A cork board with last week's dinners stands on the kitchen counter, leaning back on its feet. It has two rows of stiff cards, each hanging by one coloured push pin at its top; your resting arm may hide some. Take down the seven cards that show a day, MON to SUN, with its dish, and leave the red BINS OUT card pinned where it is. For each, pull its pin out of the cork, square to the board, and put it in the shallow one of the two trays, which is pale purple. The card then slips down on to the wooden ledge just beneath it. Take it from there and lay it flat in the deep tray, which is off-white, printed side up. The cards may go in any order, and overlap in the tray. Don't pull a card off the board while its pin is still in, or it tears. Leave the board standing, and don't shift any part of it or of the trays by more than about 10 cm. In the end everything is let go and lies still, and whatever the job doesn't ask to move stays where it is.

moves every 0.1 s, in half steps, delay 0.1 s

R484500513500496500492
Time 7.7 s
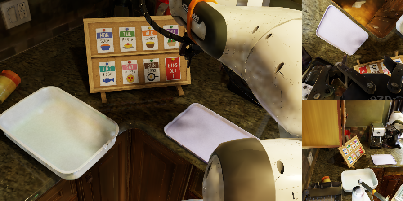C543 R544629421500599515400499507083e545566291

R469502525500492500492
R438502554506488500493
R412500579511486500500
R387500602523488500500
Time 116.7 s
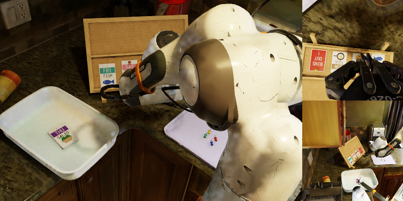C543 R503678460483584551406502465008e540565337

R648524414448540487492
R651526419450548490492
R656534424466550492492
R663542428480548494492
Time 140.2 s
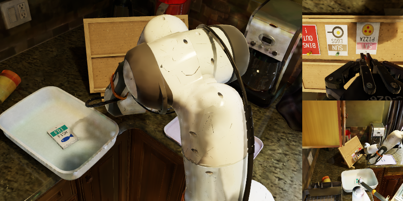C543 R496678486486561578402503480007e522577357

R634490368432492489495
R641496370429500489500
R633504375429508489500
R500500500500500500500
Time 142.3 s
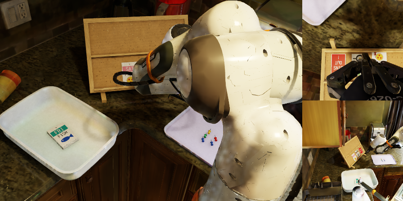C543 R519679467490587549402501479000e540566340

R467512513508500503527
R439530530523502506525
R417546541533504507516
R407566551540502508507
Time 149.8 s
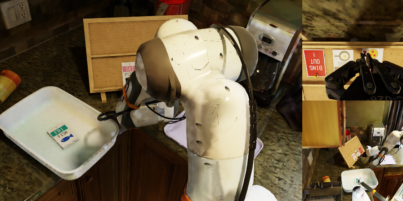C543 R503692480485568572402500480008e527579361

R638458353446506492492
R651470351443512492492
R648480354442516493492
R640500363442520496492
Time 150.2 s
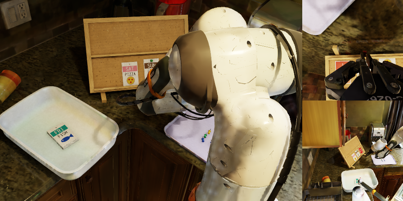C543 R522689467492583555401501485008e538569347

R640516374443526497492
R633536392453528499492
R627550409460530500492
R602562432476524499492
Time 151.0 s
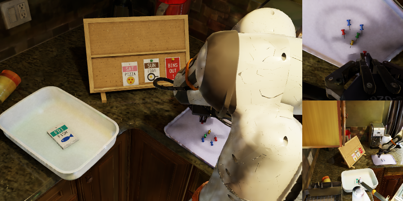C543 R559700440502599516401500511008e547565338

R503528494
R500512497
R500504497
hold
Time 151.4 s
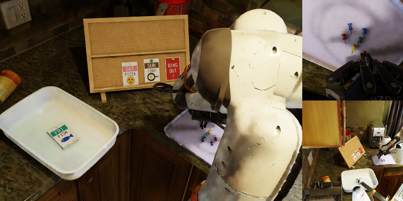C543 R560705440502599515401500513008e546567342

R499502496
R499502493
R497500494
R499498496
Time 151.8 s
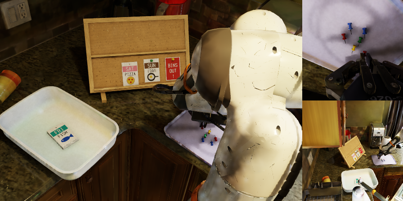C543 R560705439502599517401500513008e546567342

hold
R499496499
R499496499
R499496499
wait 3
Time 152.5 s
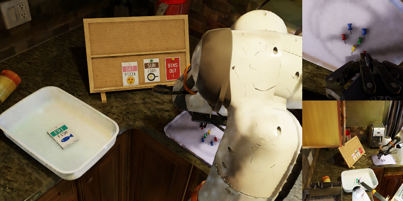C543 R560705439502599517401500513008e546566341

hold
hold
hold
R500500500500500500514
R500498500500500500513
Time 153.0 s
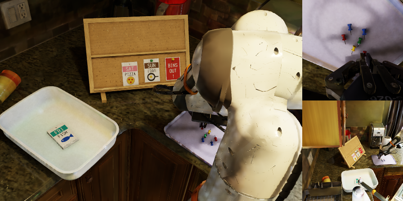C543 R560705439502598517401500513008e547566341

R489472506500498500513
R476448513500494500505
R441426534507484499500
R410412554511476497500
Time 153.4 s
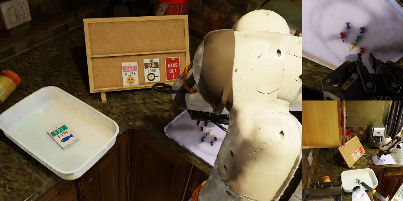C543 R558701440501598518401499510021e547566339

R378418571528470497540
R361430582540468497540
R354450589549470501540
R353468591554472503540
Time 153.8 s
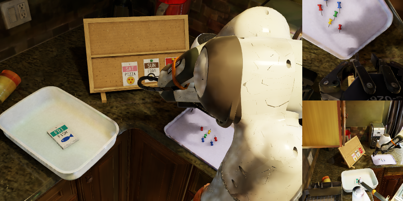C543 R540688451497594534400499494037e546564334

R354484592554478506534
R354498598555480507524
R356512608555486507516
R357522615554492508506
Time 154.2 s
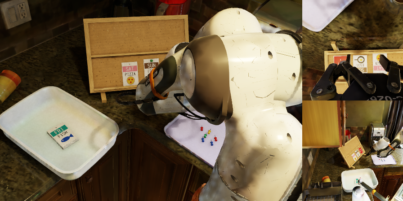C543 R518681463488579560402499481072e540567341

R367534625542496508500
R376542630535498504500
R404550627523498503500
R425552620514498503500
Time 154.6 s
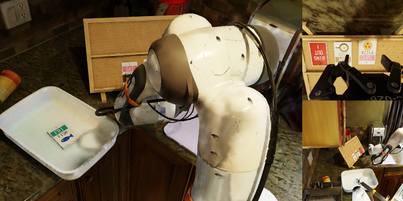C543 R500683477483564575403500478074e529575356

R449548602507500501500
R466542585506502503500
R476530558
R482524538
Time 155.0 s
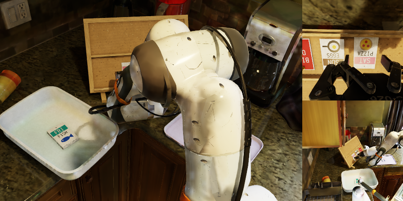C543 R494688487482561577403501477074e522583365

R484516527
R486512520
R486510517
R486512514
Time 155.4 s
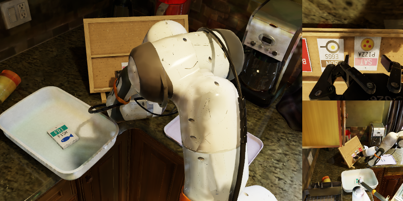C543 R493690491482561578403501477074e521585368

R487512513
R489512508
R492506506
R493502501
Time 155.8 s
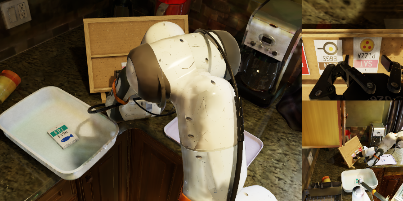C543 R492691492482560578402500478074e521587369

R496498499
R500496497
R503496497
R503496497
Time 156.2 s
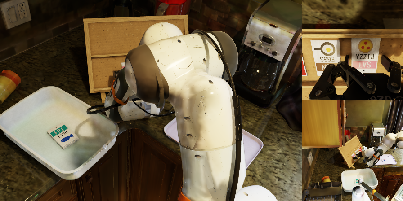C543 R491692493482560578403499478074e520588370

R504496496
R504496496
R504496496
R503498497
R501498496
R500498494
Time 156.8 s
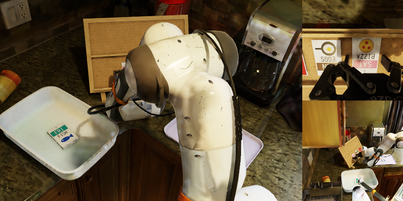C543 R491691493482560578403500478074e520588370

R500498494
R500498494
R501500496
R503500494
R503502494
R501502496
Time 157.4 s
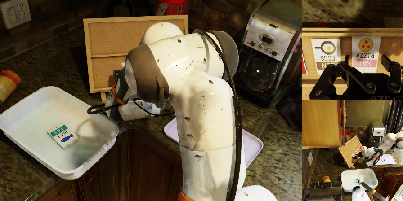C543 R491691493482560578403500478074e520587370

hold
hold
hold
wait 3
R501502501499500499490
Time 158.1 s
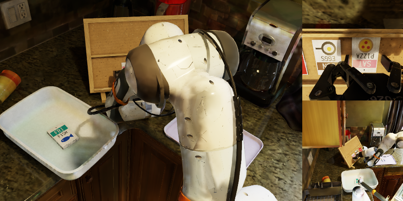C543 R491691492482560578403500478074e520587369

R500502503499500499490
R500502503499500499485
R500502503500500500494
R500500503500500500460
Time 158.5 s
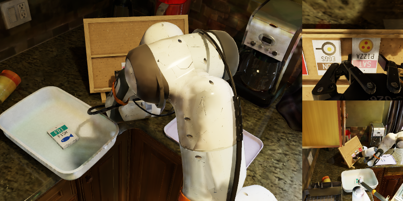C543 R491691492482560578403500478062e520587369

R500500503500500500460
R500500503500500500460
R500500503500500500460
R501486487
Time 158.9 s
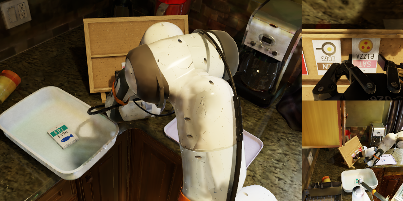C543 R491691492482560578403500478061e520586369

R503474475
R496450442497494497490
R489432409494490497490
R470422377477480492490
R457418356462470487490
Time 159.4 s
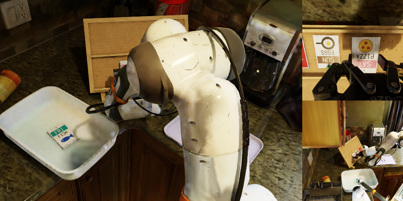C543 R489686487480561576403499475061e522581363

R442422346453464482490
R436424343450460479490
R428440346450460473490
R414456349450460473490
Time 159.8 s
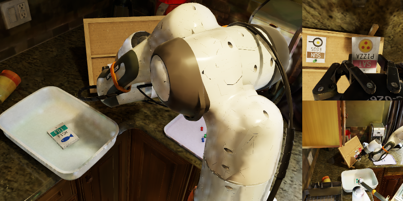C543 R481677470476578558407499463061e530570347

R402476360452462469490
R394488374453464468490
R385510388453468465490
R378528398453472462490
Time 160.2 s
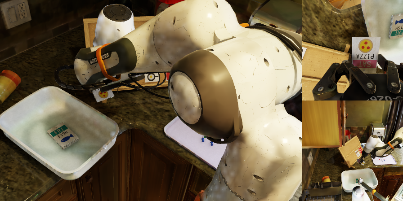C543 R466671442482595525417499444061e535565334

R377558414458476463490
R374588428462480465490
R390618452476484473490
R405638470487486484490
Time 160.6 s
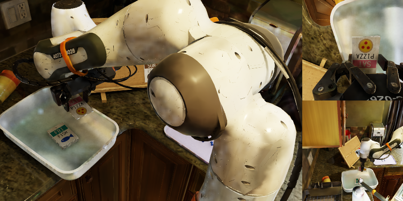C543 R450677423497600501426499433061e526568339

R432636492496490493490
R451624504500494497490
R465596516
R470574518
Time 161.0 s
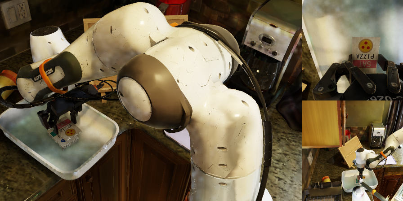C543 R443696417504600495430499429061e516574346

R472546520506500503490
R473526518506500503490
R473514518507500504490
R475508517507500504490
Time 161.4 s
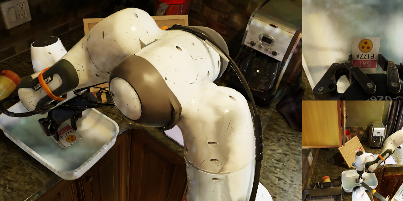C543 R442702418505600495430499428061e513576349

R476508516504502504490
R477510514504502504490
R479510513
R484510510
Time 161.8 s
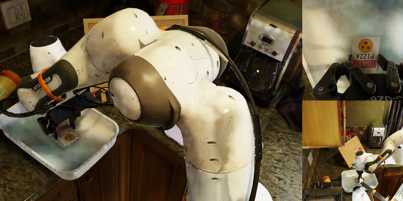C543 R441702419503600497430500429061e513576349

R492508506
R499504504
hold
R504496501
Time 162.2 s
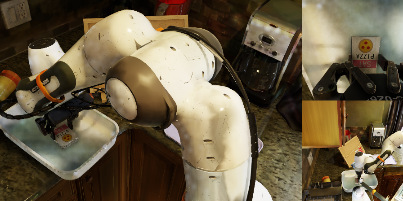C543 R439704420503600497430500429061e511578350

R503496500
R503496500
R503498497
R503498497
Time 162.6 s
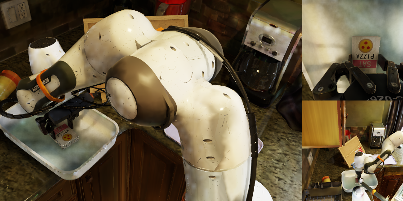C543 R439703420502600497430500429061e511578351

R503498497
R503498497
R503498497
R503498497
R503498497
R503498497
R503498497
R503498497
R503498497
R503496497500498500514
R503496497500498500514
R507466499500500500514
R511436503499502499509
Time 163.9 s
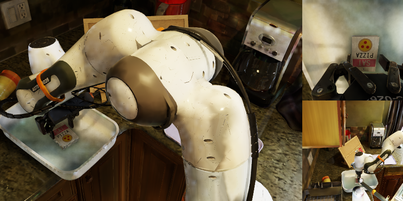C543 R439703420502600498430500429071e512577350

R534394520499506499500
R551364537500512500500
R579360565506520506500
R600370583511524511500
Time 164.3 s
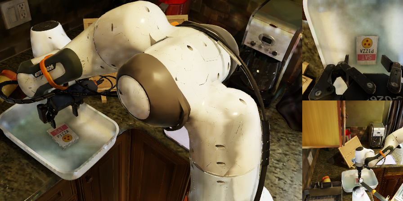C543 R443689423502600498427500432075e518573347

R617400595525528523461
R627426596535530530461
R632452597547530535463
R636466596552530535473
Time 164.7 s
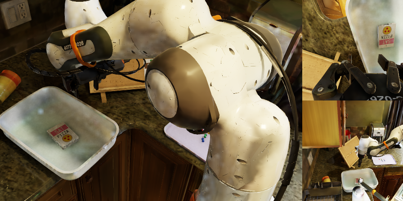C543 R460672441492599513417501444058e529568340

R637478597557528534483
R636486602559528531492
R634496609559528528500
R632506614561528527500
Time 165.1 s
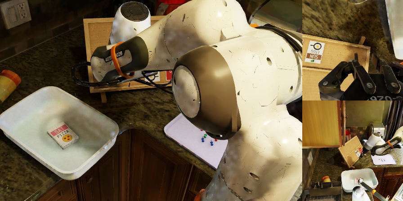C543 R482667459480588544409501458036e538565335

R626518623561524524500
R620532634561522521500
R603552640545520517500
R588568644533518513500
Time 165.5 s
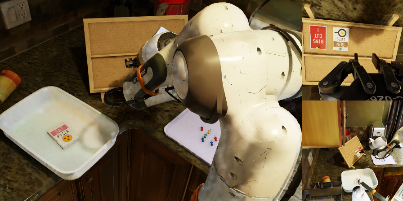C543 R500666473478569569405502468036e538567341

R550572637518512510500
R520564633511508506500e489584630
R500552613507504504500
R490542595507502504500
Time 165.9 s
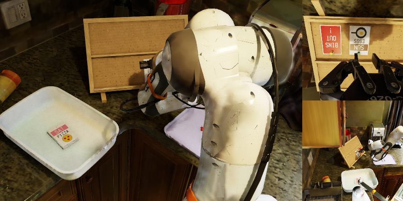C543 R512677490481560578403501476036e537576361

R494526568507502501500
R497516548506502500500
R500508534
R501504527
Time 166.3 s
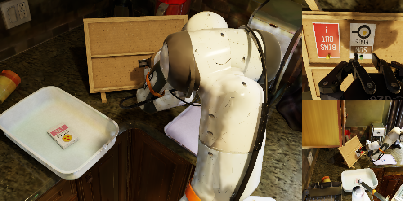C543 R511680497481559578403500476036e536581368

R503504523
R503506523
R501508518
R500506514
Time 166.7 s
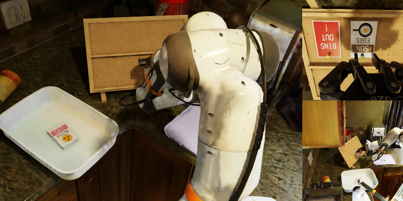C543 R512680499481558579403500477036e536582369

R499504507
hold
hold
R499496499
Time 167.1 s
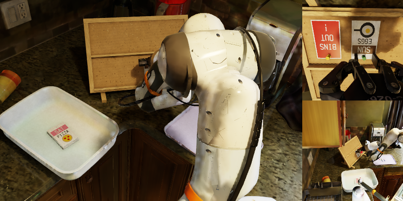C543 R511681500481558580403501477036e536584370

R500498497
R503498497
R503498497
R503498497
R503498497
R503498497
R503498497
R503498497
R501498496
R501498496
R500498497
R499500496
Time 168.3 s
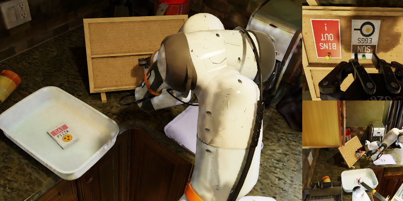C543 R511681501482557580403501477036e535584370

R499500496
R500502494
R501502496
R501502496
R501502496
R501502496
hold
R501500499499500501480
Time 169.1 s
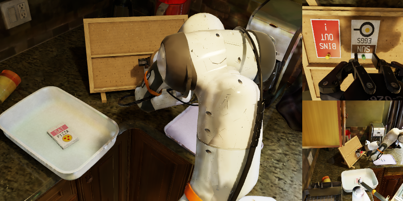C543 R511681500482558580403501477036e535583370

R500500500499500501480
R501500501499500501467
R501502501499500501476
R500502500499500501486
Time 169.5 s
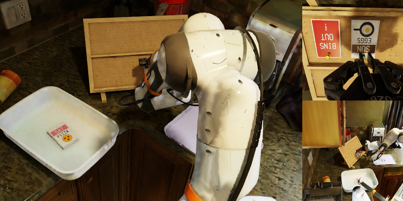C543 R512681500482558580403501477011e536583370

R497502500499500501492
R500500497499498504492
R504498496499494504492
R504496493499494504492
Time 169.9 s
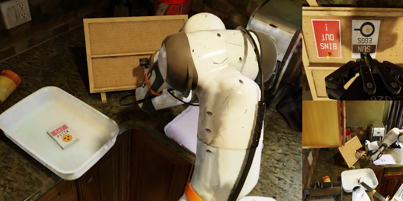C543 R512681500481558579403500477008e536583370

R504496490
R504496490
R504496487
R506494486
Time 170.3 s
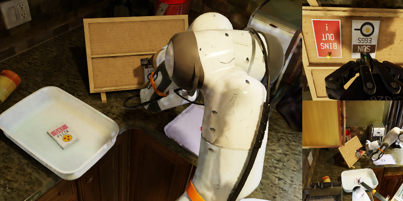C543 R512680499478558579403499474008e539583370

R506494486
R504496484
R504496484
R501496490
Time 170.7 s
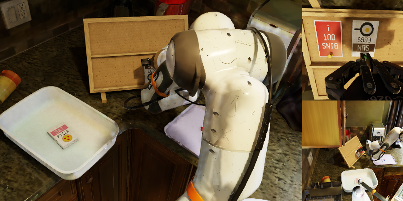C543 R513680498479558579403499475008e539582369

R500496494
R500496497
R500496497
hold
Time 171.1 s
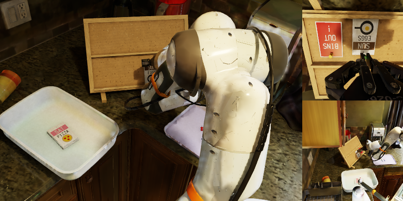C543 R513679497479558579403499475008e539581368

hold
hold
hold
hold
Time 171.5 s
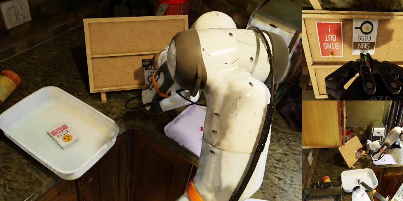C543 R513679496479558578403499475008e540581367

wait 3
R510488473
R521476448500502500492
R547476405483512497492
R569478371467520493492
